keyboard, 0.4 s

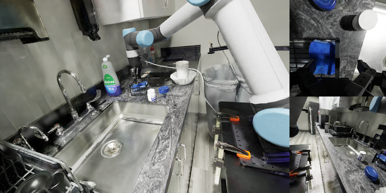R -90 317 846, 0 100 -1, -20 -1 -98, 85. Camera 574, -7 46 89, 99 15 0

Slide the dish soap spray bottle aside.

> r22
